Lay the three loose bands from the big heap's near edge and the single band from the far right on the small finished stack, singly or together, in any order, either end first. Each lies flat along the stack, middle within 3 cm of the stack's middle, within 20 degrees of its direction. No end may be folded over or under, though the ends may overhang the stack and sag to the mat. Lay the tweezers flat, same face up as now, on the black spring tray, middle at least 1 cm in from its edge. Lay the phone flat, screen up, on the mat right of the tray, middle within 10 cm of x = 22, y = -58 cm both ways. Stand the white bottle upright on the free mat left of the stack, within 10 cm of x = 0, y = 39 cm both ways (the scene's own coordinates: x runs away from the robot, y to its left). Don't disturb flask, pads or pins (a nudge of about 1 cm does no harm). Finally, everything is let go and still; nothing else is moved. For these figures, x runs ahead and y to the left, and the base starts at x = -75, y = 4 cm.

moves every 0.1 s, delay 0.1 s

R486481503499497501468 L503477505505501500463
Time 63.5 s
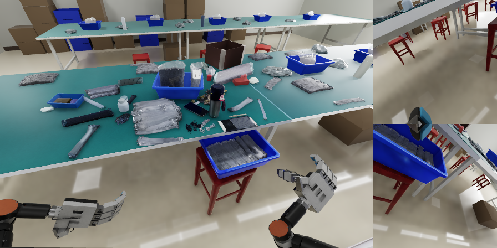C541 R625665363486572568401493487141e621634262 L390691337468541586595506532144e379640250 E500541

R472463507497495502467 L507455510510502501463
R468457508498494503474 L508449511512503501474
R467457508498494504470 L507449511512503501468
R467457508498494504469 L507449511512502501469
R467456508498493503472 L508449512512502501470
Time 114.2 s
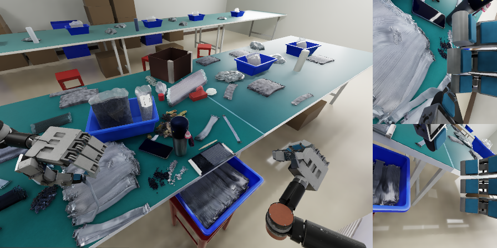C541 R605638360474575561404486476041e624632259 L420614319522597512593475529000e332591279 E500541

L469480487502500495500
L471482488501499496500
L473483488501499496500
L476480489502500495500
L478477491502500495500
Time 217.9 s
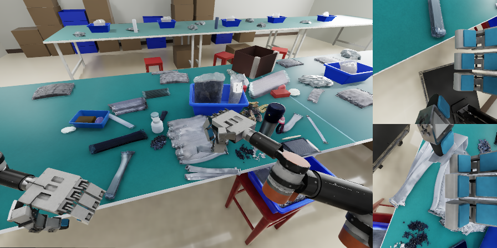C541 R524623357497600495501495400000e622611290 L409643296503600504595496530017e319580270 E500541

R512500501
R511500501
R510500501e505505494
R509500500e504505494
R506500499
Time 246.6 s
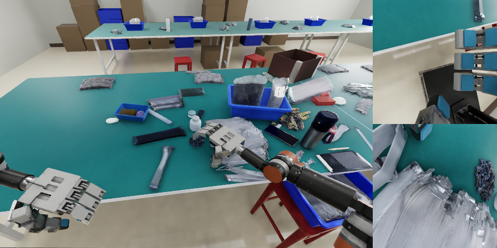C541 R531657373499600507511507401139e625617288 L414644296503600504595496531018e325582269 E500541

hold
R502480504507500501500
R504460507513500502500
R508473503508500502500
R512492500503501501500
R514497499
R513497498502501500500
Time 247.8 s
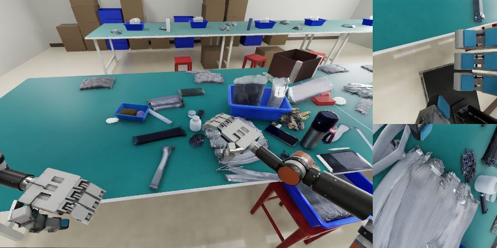C541 R542644374498597522508523403139e635619282 L414644296503600504595496531018e325582269 E500541

R514499499501501500500e514496498
R514499499
R514500498501501500500
R514499499
R514500499
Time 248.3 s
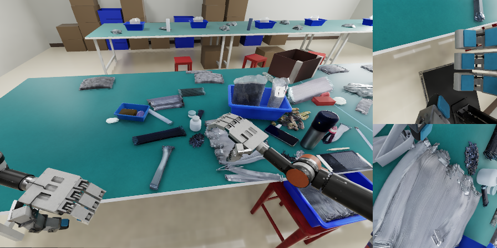C541 R550644373498597524507524403139e641618281 L414644296503600504595496531018e325582269 E500541

R510500499
R510499499501501500500
R512499499
R514500499
R515500499501501500500
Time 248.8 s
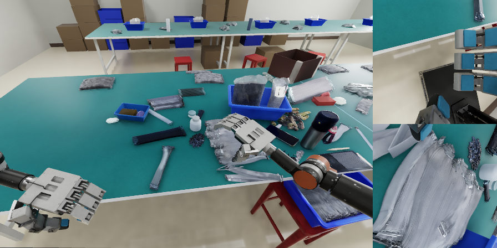C541 R556644373498597525506525403139e646617279 L414644296503600504595496531018e325582269 E500541

R515500499
R513500499501501500500
R513500499
R509500499
R508502499
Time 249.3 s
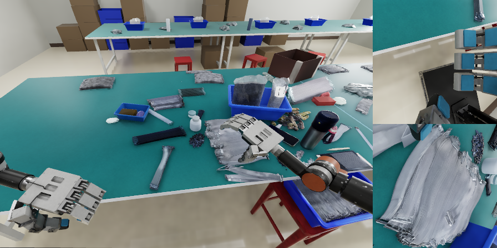C541 R563643372499596527504527404139e651615276 L414644296503600504595496531018e325582269 E500541

R508503499
R509503499
R508503499
R507503500
R506502500
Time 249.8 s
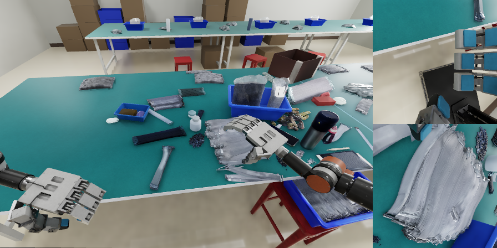C541 R567645371498596527504527404139e655613275 L414644296503600504595496531018e325582269 E500541

R505502499
R505502499
R505502499
R504501500
R503501500
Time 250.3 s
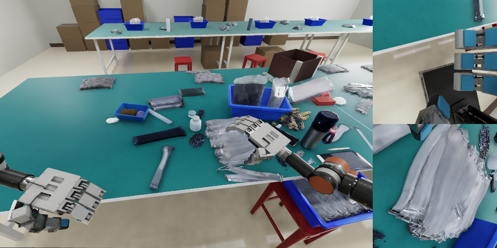C541 R570646371499596527504527404139e656612275 L414644296503600504595496531018e325582269 E500541

R503501500
R503501500
R503501499
R502501499
R502502500
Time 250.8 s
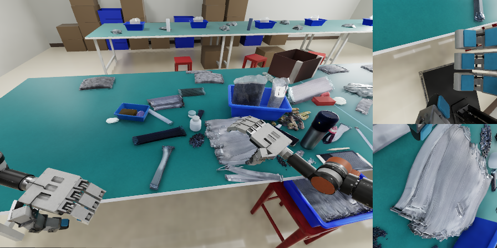C541 R571646371499596527504527404139e657612274 L414644296503600504595496531018e325582269 E500541

R502501500501501500500
R502501500
R502501499e503497501
R503501499e503495502
R502501500
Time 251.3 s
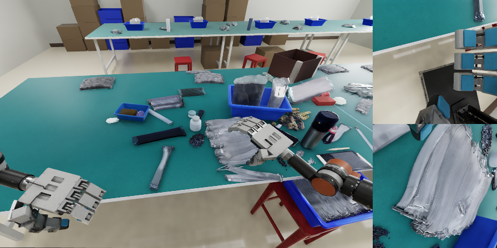C541 R572647371499596528504528404140e658612274 L414644296503600504595496531018e325582269 E500541

R502501500
R502501500
R502501500
hold
hold
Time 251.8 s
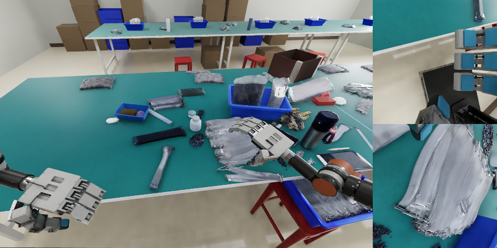C541 R573647371499596528504528404140e658611274 L414644296503600504595496531018e325582269 E500541

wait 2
R500501500
R500502500
R499502500
R499502499
R499503499
R499503500
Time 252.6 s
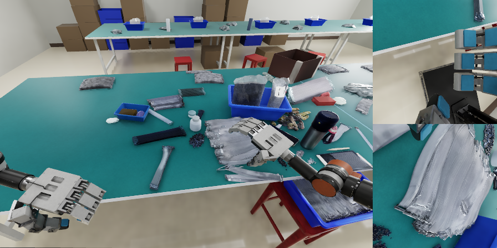C541 R573648371499596528504528404140e658611274 L414644296503600504595496531018e325582269 E500541

R499502500
R499502500
R499503500
R499503500
R500502500
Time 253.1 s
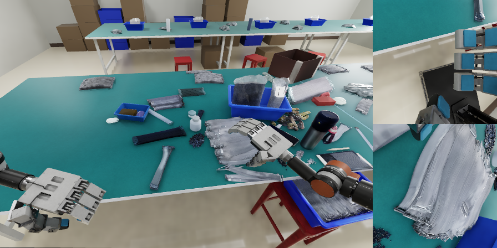C541 R573649371499596528504528404140e658612274 L414644296503600504595496531018e325582269 E500541

R499502500
R499503500
R499503500
R498502500
R498502500
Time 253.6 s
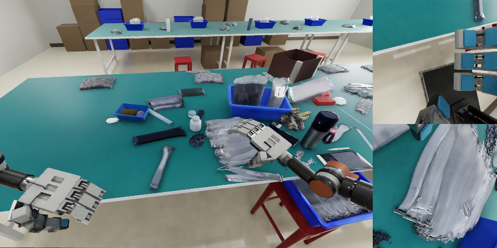C541 R572650371499596528504528404140e657612274 L414644296503600504595496531018e325582269 E500541

R499502500
R499502500
R498502500
R498503500
R498503500
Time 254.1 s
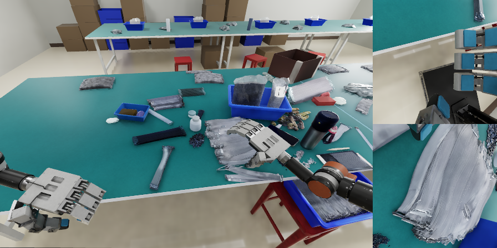C541 R572651371499596528504528404140e656612275 L414644296503600504595496531018e325582269 E500541

R499502499
R499501499
R498501500
R497500500
R497500500
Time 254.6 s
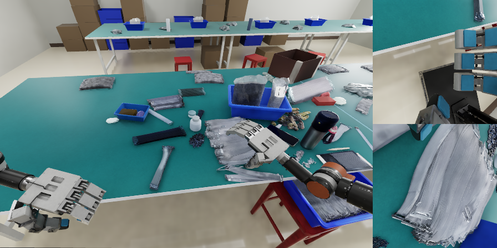C541 R571652371499596528504528404140e655613275 L414644296503600504595496531018e325582269 E500541

R498501500
R498501500
R497500500
R497500500
R498501500
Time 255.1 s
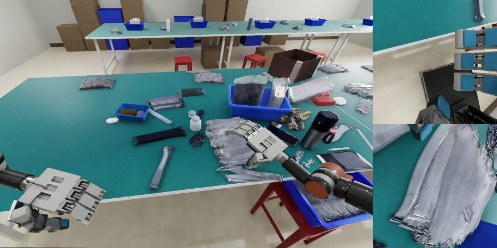C541 R569652371499596528504528404140e654614275 L414644296503600504595496531018e325582269 E500541

R498501500
R498501499
R498500499
R498500500
R497500500
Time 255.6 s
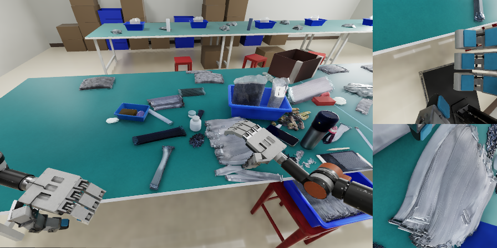C541 R568652371499596528504528404140e654614275 L414644296503600504595496531018e325582269 E500541

R497500500
R498500500
R498501500
R497501500
R497500499
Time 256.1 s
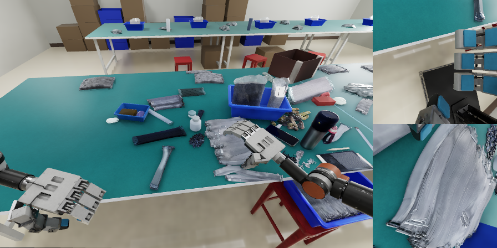C541 R567653371499596528504528404140e653615275 L414644296503600504595496531018e325582269 E500541

R498500499
R498500500
R498500500
R497500500
R497500500
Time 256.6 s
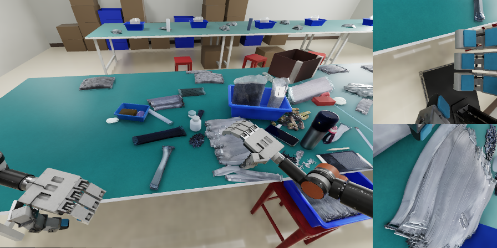C541 R566652371499596528504528404140e652615275 L414644296503600504595496531018e325582269 E500541

R498500499
R498500499
R497500500
R497501500
R498501500
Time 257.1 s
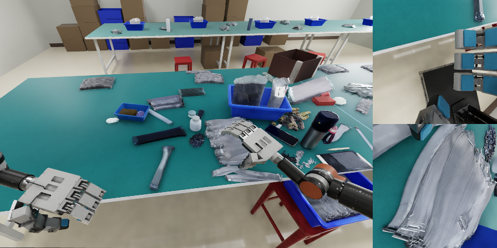C541 R564652371499596528504528404140e651616276 L414644296503600504595496531018e325582269 E500541

R498500500
R498500499
R497500499
R497500500
R498500500
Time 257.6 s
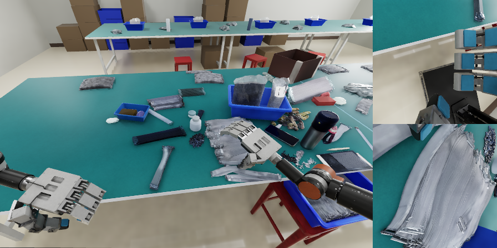C541 R563653371499596528504528404140e650616276 L414644296503600504595496531018e325582269 E500541

R498500500
R497500500
R497500499
R498500499
R498500500
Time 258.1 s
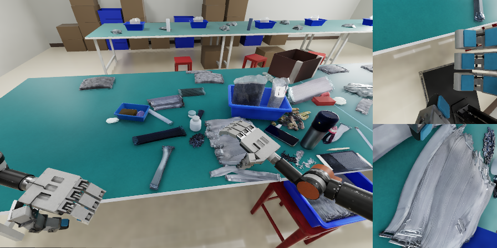C541 R562652371499596528504528404140e649617276 L414644296503600504595496531018e325582269 E500541

R498500500
R497500500
R497501499
R498501499
R498500500
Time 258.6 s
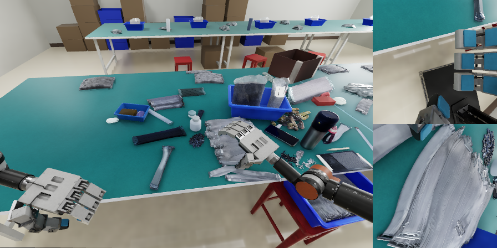C541 R561653370499596528504528404140e649617276 L414644296503600504595496531018e325582269 E500541

R498500500
R498500500
R497500500
R497500499
R498500499
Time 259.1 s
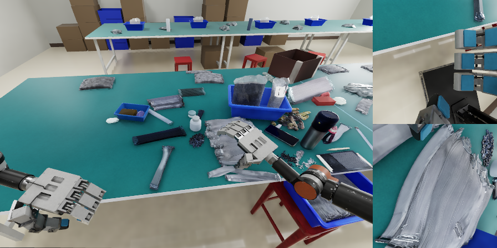C541 R560652370499596528504528404140e648618276 L414644296503600504595496531018e325582269 E500541

R498500500
R497500500
R497500500
R498501499
R498501499
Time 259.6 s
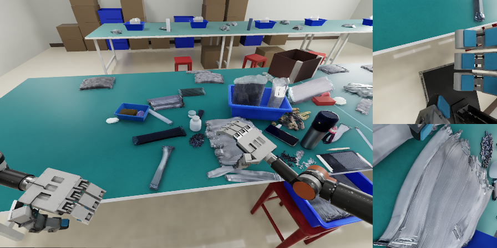C541 R558652370499596528504528404140e647618276 L414644296503600504595496531018e325582269 E500541

R498500500e500497503
Re501497503
hold
hold
hold
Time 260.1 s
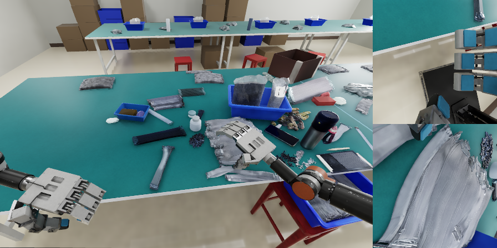C541 R558653370499596528504528404140e646618277 L414644296503600504595496531018e325582269 E500541

R492484499
R485468499499501500500
R472467498
R461473496498501502500
R460477495498502502500
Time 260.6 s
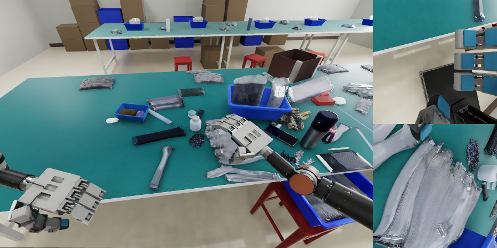C541 R550641370501596528503527404140e640623275 L414644296503600504595496531018e325582269 E500541

R474486495498501503500
R474486495497501503500e474504499
R481489498e487497507
R470486495
R462478496499501501500
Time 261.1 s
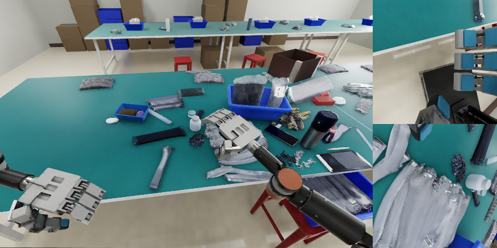C541 R536633369501597525499525403140e621630272 L414644296503600504595496531018e325582269 E500541

R475486497
R492496498
hold
hold
hold
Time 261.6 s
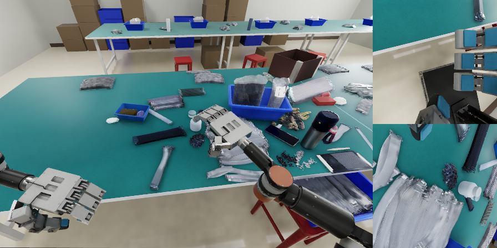C541 R528629368500597525499525403140e617627277 L414644296503600504595496531018e325582269 E500541

hold
R495515497497498497500e503496505
R491549491492496493500e509489513
R497573490489496489500e514485517
R507561495492498489500e511488513
R507526500497500495500e505495506
R503505501
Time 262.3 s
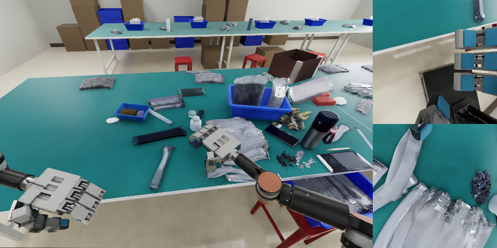C541 R527653364511599511506511401140e621622282 L414644296503600504595496531018e325582269 E500541

hold
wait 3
R500501500
R500502500
R500502500
R500502500
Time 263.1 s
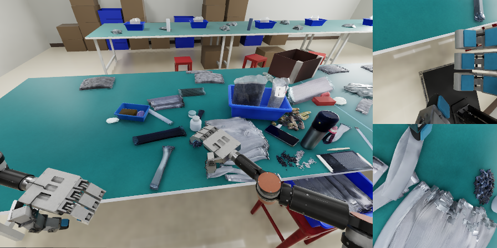C541 R527654364512599511505511401140e621622283 L414644296503600504595496531018e325582269 E500541

R500503500
R500503500
R500503499
R500502499
R500502500
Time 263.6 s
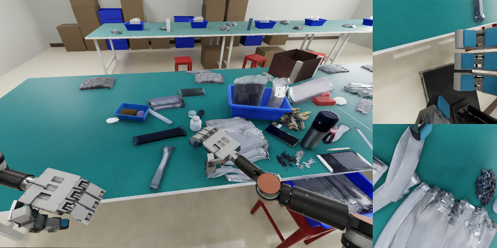C541 R527656364512599511505511401140e621622282 L414644296503600504595496531018e325582269 E500541

hold
R500502500
R500502500
R500502500
hold
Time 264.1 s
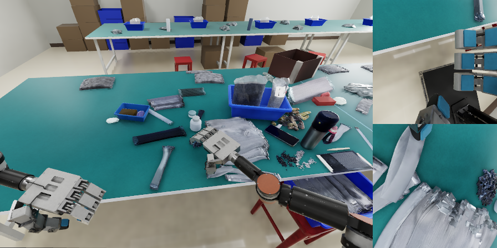C541 R527656364512599511505511401140e621623282 L414644296503600504595496531018e325582269 E500541

R500501500
R500502500
R499502500
R500502500
R500502500
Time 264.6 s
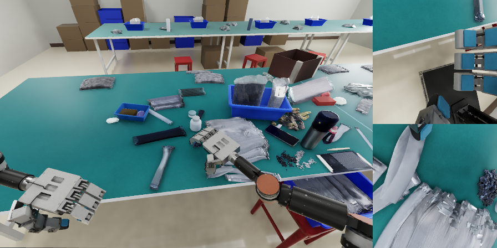C541 R527657364512599511505511401140e620623282 L414644296503600504595496531018e325582269 E500541

hold
R500502500
R500502499
R500502499
R500500500
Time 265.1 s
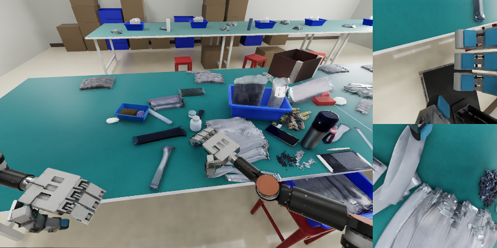C541 R527658364512599511505511401140e620623282 L414644296503600504595496531018e325582269 E500541

R500500500
hold
hold
hold
hold
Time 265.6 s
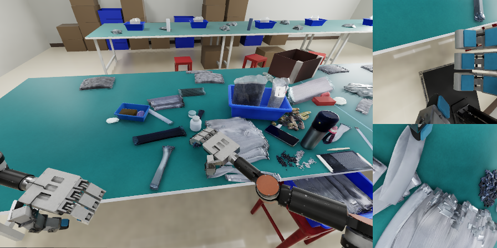C541 R527658364512599511505511401140e620623282 L414644296503600504595496531018e325582269 E500541

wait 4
R499500500
R498500500
R497500499
R496500499
R497500500
R497500500
R497499500
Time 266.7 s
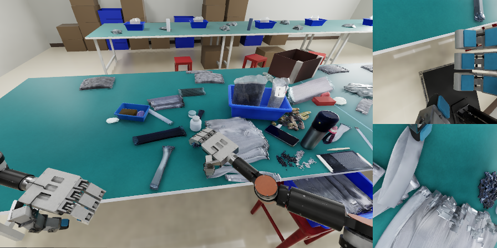C541 R526658364512599511505510401140e619623282 L414644296503600504595496531018e325582269 E500541

R497499500
R497500500
R497500499
hold
R498500500
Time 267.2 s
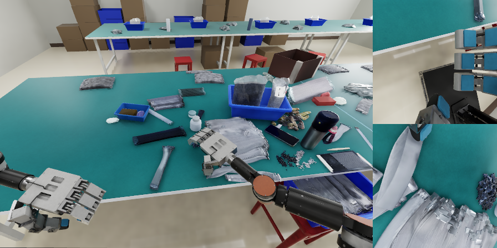C541 R525658364512599511505511401140e618623282 L414644296503600504595496531018e325582269 E500541

R498500500
R498500500
R497500500
R497499500
R497499500
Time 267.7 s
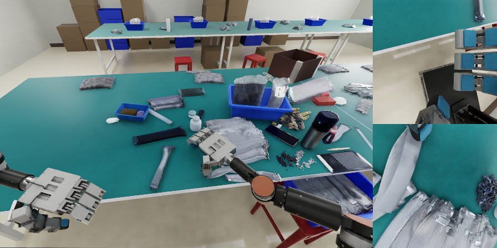C541 R523658364512599511505510401140e617623282 L414644296503600504595496531018e325582269 E500541

R498500500
hold
hold
hold
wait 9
R500494500500500500479
